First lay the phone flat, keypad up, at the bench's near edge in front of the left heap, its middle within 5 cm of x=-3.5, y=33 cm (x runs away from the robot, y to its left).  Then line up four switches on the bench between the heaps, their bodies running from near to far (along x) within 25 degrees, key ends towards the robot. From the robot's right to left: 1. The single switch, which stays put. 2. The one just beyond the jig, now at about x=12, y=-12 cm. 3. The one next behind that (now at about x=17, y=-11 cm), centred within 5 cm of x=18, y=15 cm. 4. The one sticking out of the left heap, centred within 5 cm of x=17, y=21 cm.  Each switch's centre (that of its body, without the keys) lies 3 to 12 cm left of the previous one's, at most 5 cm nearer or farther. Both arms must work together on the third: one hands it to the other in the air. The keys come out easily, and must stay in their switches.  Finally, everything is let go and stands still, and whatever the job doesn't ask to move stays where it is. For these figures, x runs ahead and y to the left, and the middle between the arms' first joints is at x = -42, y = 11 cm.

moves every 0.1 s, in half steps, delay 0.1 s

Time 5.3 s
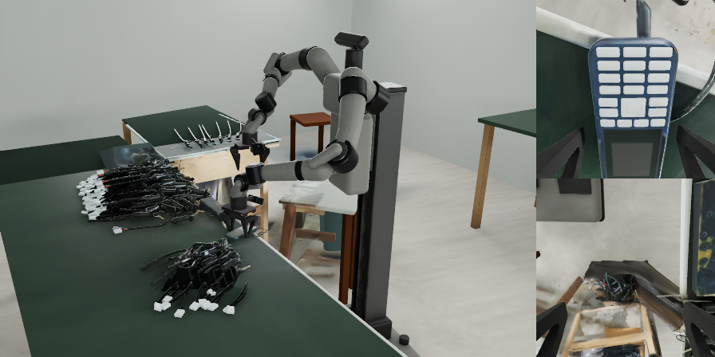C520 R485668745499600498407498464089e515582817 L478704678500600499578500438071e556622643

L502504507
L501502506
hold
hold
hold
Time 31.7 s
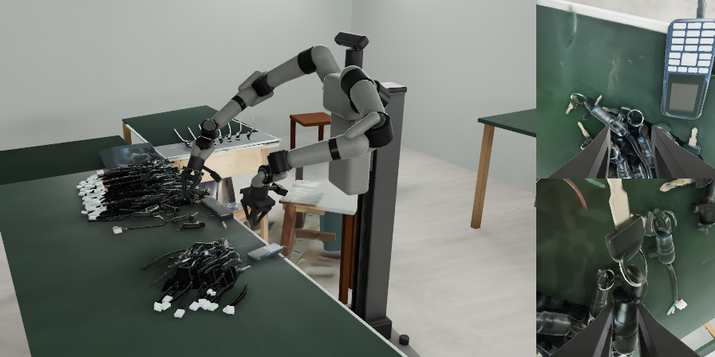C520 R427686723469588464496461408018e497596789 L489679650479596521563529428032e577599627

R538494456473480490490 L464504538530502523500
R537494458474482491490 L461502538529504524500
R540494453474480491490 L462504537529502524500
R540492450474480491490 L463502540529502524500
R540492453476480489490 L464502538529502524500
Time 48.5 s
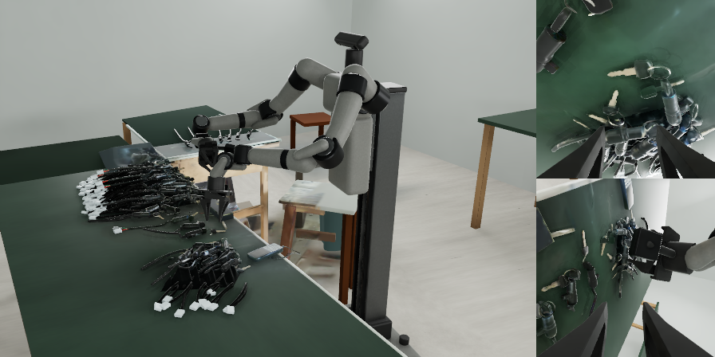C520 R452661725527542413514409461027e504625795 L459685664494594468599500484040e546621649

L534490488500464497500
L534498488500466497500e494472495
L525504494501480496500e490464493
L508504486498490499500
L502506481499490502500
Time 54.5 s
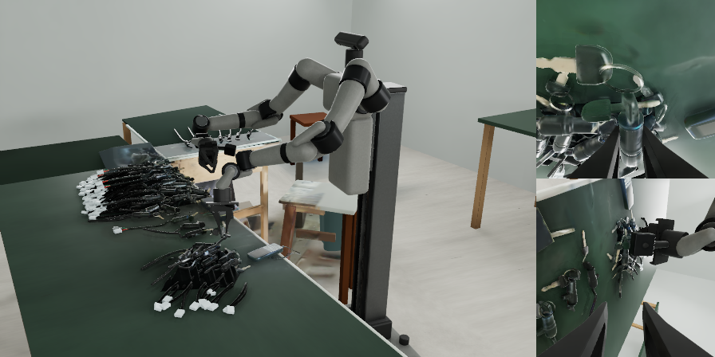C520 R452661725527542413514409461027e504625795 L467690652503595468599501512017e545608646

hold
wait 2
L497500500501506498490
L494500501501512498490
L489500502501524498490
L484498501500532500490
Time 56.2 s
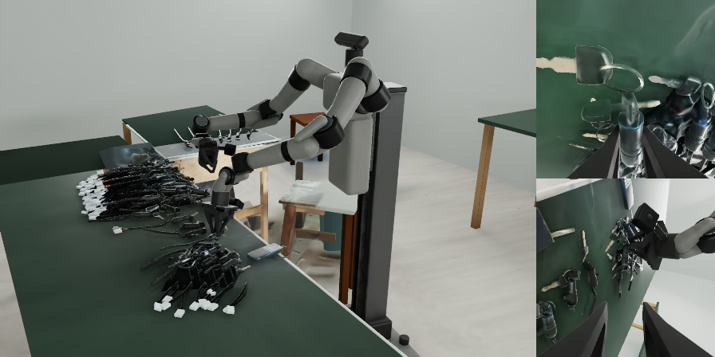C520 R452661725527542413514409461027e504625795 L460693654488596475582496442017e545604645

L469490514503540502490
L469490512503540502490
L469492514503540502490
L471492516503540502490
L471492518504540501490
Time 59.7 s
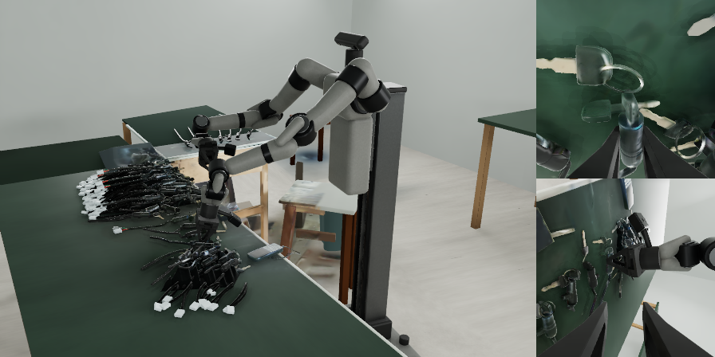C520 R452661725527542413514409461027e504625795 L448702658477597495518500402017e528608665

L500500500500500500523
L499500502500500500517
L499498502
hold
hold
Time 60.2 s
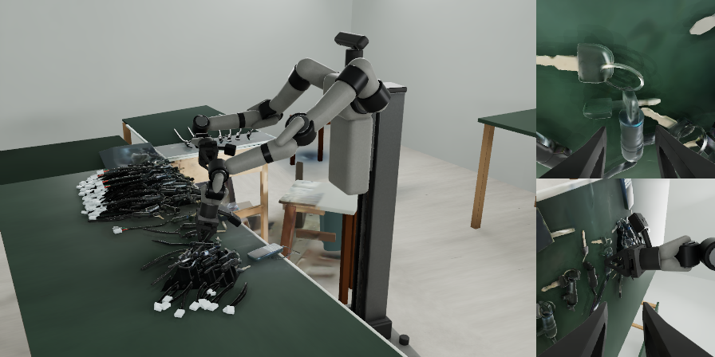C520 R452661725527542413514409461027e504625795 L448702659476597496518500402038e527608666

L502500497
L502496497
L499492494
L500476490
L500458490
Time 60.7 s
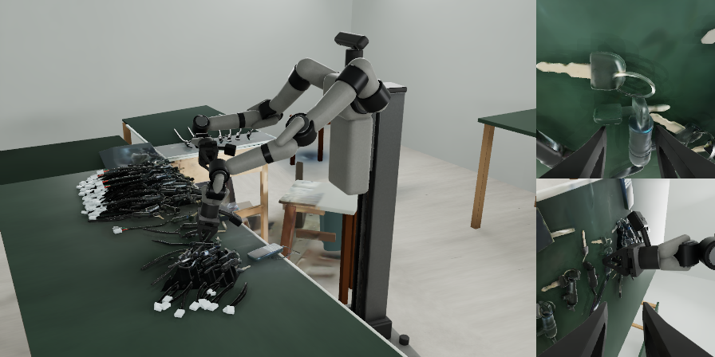C520 R452661725527542413514409461027e504625795 L449702660477597497517501402038e528607664

L503430490
L512414487
L521410486
L526414485
L522440487
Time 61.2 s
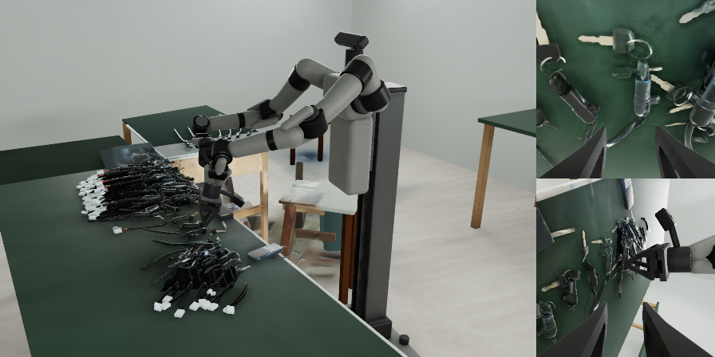C520 R452661725527542413514409461027e504625795 L451684662476597498517502401038e535599653

L515460486
L510484490
L505494494
L502498494
L502498494
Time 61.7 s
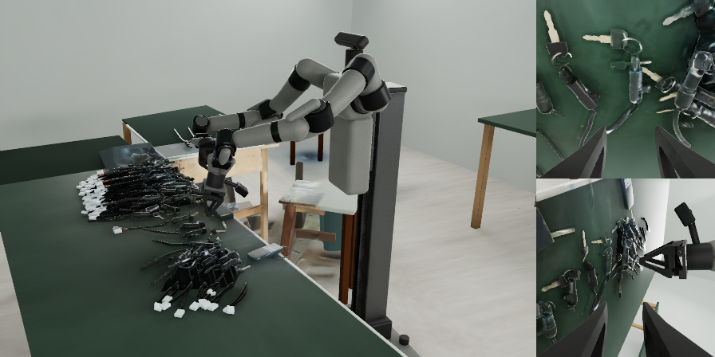C520 R452661725527542413514409461027e504625795 L454678662476597497517501402038e539594649

L502498494
L502498494
L501498496
hold
hold
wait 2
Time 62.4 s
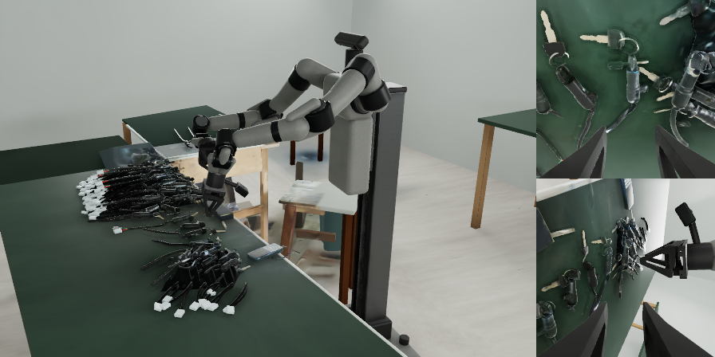C520 R452661725527542413514409461027e504625795 L454677661477597496518500402038e539593649

hold
hold
hold
hold
hold
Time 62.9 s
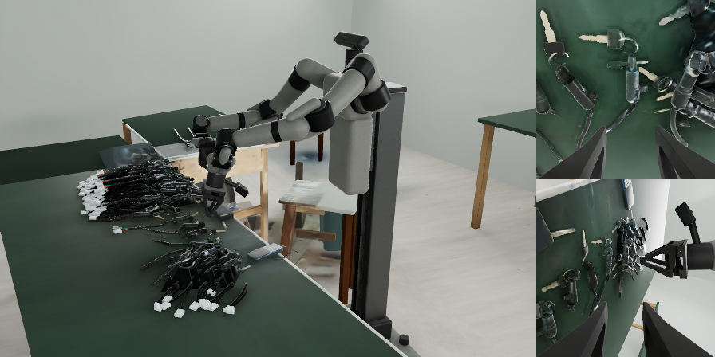C520 R452661725527542413514409461027e504625795 L454677661477597496518500402038e539593649

hold
hold
hold
hold
hold
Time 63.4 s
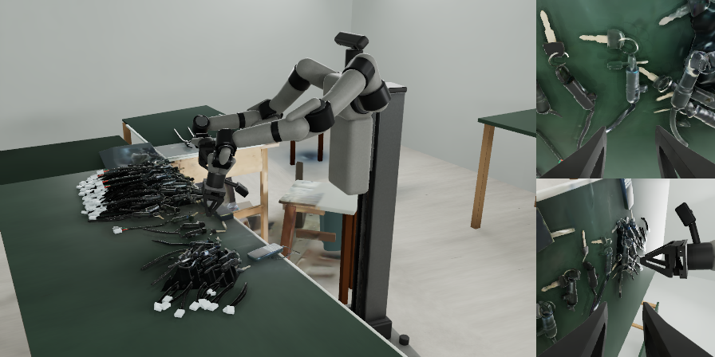C520 R452661725527542413514409461027e504625795 L454677661477597496518500402038e539593649

done
